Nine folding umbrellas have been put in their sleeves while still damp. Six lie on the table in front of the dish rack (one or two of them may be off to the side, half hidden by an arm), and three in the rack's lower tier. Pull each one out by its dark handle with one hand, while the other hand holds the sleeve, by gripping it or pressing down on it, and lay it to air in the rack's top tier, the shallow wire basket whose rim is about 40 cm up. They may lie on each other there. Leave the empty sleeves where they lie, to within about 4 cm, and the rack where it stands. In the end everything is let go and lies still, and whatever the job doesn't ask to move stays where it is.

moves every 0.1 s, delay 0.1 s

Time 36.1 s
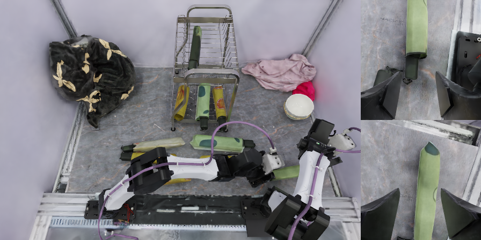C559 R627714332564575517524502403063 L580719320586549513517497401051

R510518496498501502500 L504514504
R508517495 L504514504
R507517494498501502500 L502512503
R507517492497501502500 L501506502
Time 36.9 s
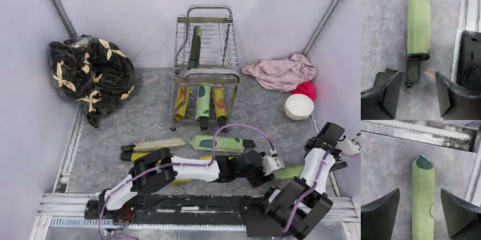C559 R634720331564576512517502402063 L582723321587548514517499401051

R501514493497500502500
R498512494497499502500
R496511494497499502500
R496510494498499502500
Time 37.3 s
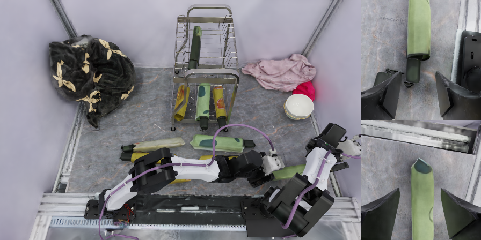C559 R636721331564576511516502401063 L582723321587548514517499401051

R496510494497499502500
R496510494497499502500
R496509494497499502500
R497506496
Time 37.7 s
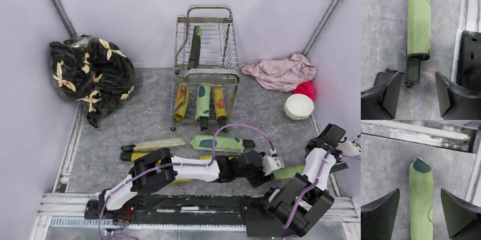C559 R635722330563577511516500401063 L582723321587548514517499401051

R499503498
hold
hold
hold
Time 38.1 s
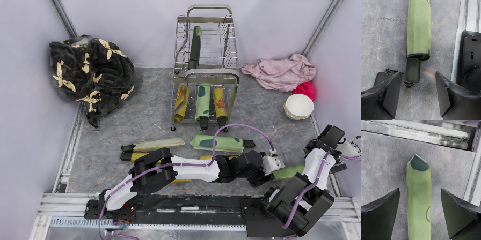C559 R635723329562578510517499401063 L582723321587548514517499401051

R500508501
R499516502
R500523503 L501508501
R502523504 L502516503
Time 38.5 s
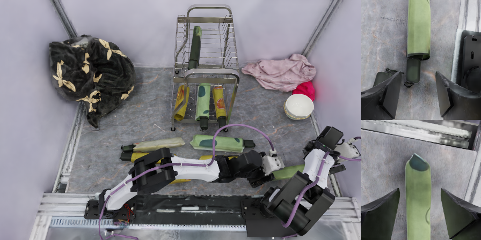C559 R634727328561579509517498401063 L581723321586548514517499401051

R507521506503500498500 L505524503
R509519507504500497500 L507531503
R509516507504500497500 L509539502
R509512507503500497500 L509543502
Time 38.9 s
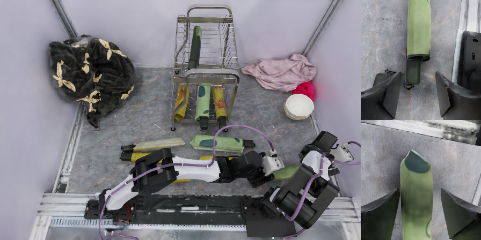C559 R634735328560580508517497402063 L582725321587548515517499401051

R509506507503500497500 L510537502
R507503507503500497500 L511527502
R501506502501500500500 L511516502
R496511497499500503500 L512509503501500497500
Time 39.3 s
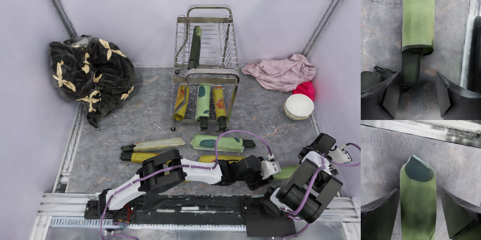C559 R636739329561579509517499401063 L582736321585551514517499401051

R495510497498500503460 L508510502501500498500
R496507497499500502460 L506514502500500500500
R496506495498500502460 L504518501
R495506494497500502460 L502521501500500502500
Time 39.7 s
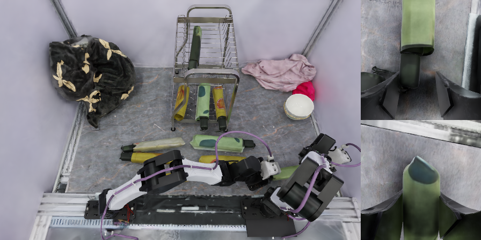C559 R636740330560579511518500402041 L583737321585551514517499401051

R495506494497500502460 L501523500500500503500
R495506494497500502460 L499526500499500504500
R495506494497500502490 L497529500499500505500
R495506494497500502490 L496531500499500506500
R495506494497500502490 L496533499499500506500
R495506494497500502490 L496533499499500506500
R495506494497500502490 L496532499499500506500
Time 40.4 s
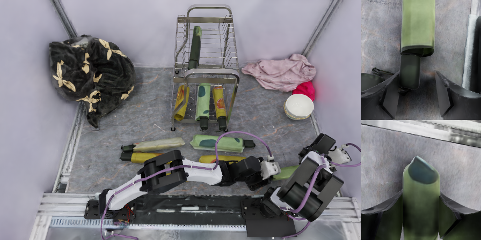C559 R636740330560579511518500402041 L583737321585550514517499401051

R495506494497500502490 L495533499499500507500
R495506494497500502490 L495533499499500507500
R495506494497500502490 L494532499499500507500
R495506494497500502490 L493532498499500508500
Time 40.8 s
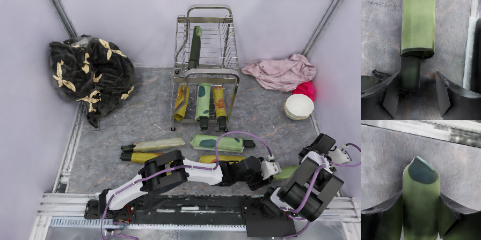C559 R636740330560579511518500402041 L584737321586549514517499401051

R495506494497500502490 L491532498498500508500
R495506494497500502490 L489531498498500509500
R495506494497500502490 L487531498498500509500
R495506494497500502490 L487531497498500509500
